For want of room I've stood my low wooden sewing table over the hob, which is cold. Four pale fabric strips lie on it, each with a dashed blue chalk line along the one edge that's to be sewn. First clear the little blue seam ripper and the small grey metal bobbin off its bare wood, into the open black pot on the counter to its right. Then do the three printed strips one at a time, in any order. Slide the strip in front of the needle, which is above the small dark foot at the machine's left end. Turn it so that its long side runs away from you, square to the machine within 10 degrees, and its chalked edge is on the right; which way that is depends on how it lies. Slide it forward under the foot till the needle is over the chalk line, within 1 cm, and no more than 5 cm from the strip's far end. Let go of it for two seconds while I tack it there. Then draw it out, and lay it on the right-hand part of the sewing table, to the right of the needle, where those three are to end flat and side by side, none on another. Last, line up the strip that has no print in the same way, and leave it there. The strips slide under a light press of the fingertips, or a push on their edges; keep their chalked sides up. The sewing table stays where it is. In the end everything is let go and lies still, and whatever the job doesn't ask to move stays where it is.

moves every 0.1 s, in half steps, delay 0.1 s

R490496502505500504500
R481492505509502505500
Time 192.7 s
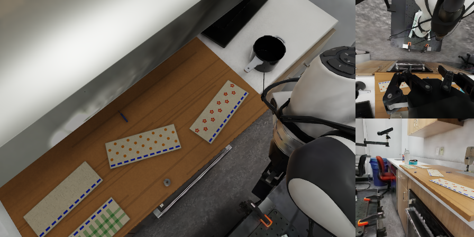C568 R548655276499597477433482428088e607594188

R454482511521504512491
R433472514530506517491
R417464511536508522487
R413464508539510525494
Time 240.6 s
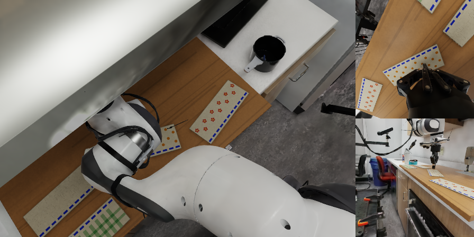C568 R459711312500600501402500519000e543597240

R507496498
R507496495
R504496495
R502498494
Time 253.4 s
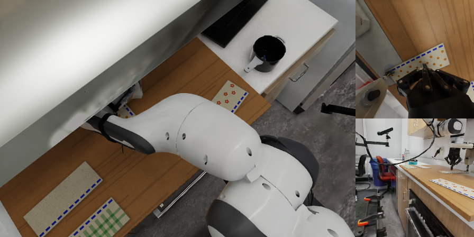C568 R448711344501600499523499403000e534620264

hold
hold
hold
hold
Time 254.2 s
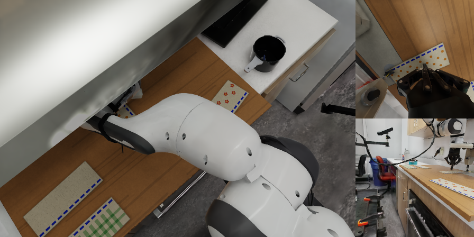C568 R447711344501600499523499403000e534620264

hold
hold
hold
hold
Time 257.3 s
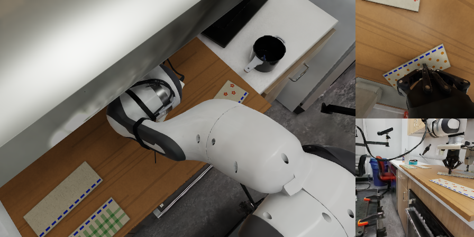C568 R472715341499600499454499411000e544605256

R577544557498560496500
R574540565498558496500
R570542572500558494500
R564544580500558494500
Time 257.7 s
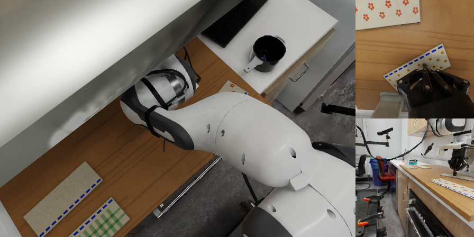C568 R483715349498600499428498430000e546604258

R556544586500558494500
R551544592497558495500
R548544595497558495500
R533544575498542493500
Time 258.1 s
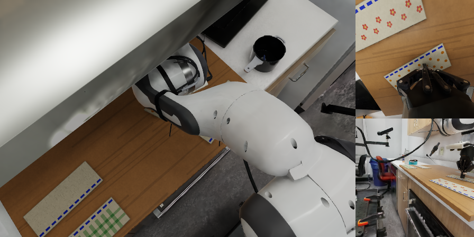C568 R491715359498600499412498453000e547607261

R528544573500538494500
R521544565500534494500
R523544563500534494500
R519546555500528494500
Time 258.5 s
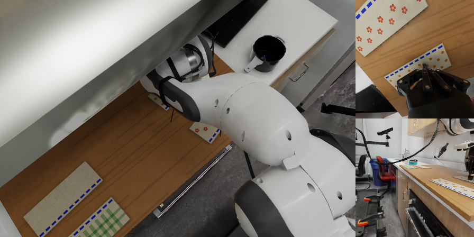C568 R495715367498600499405498467000e546610265

R517546551498522493500
R515546544498520493500
R514544543500518494500
R515546541500516494500
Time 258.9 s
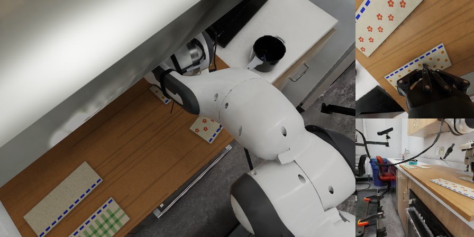C568 R497715372498600499403498478000e546614268

R515544538500514494500
R513546532500512494500
R514546530500512494500
R514544530498512496500
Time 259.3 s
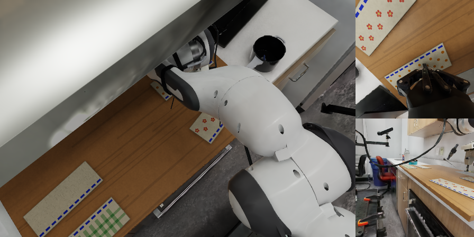C568 R498715376498600500402498483000e545616270

R512544526497510495500
R512544523498508493500
R509544521500508494500
R509544518500506494500
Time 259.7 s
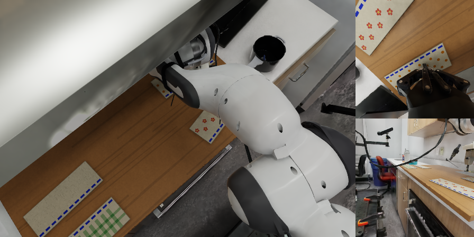C568 R498715377498600499401498485000e545617271

R500500500500500500500
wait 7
R500490500
R500478500
R508454491500498497500
R515430482501496496500
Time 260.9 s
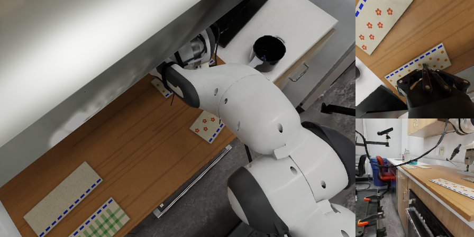C568 R498715377498600499401498485000e546617270

R532434462501492496500
R550448443502488494500
R566472425501484493500
R574486416501482493500
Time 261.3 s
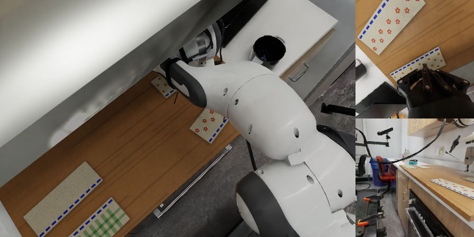C568 R500707375497600499402497482000e548612267

R575494414505482494500
R575496414507480495500
R573496413507480495500
R573496413505480497500
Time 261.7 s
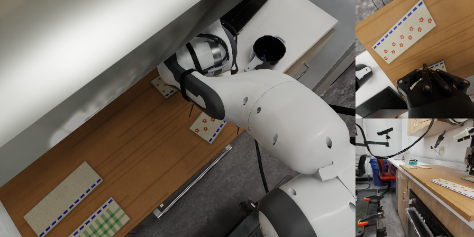C568 R509706364498600497403498474000e553602259

R571500416505482497500
R564502423507482498500
R550502443508486496500
R543504455508488496500
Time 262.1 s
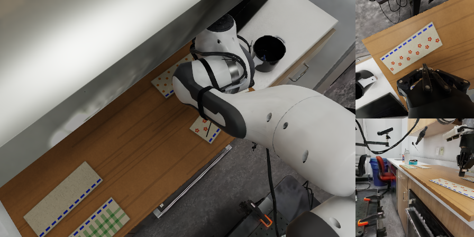C568 R519707351499600496406498466000e560595250

R537504466508490496500
R533504473508490496500
R530502480508490496500
R524498487507492498500
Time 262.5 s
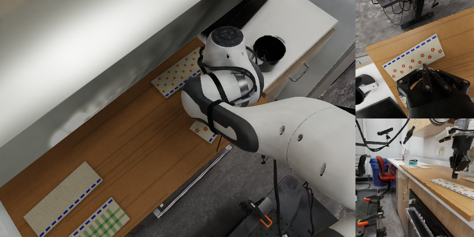C568 R524710343499600496408498461000e563592245

R521496494507494498500
R518494497507494498500
R518494500508494496500
R518496500508494496500
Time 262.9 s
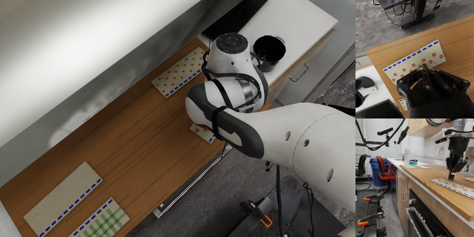C568 R526711340499600496409498459000e565591243

R518496500508494496500
R516494503507496498500
R514490509507498498500
R510488513507498498500
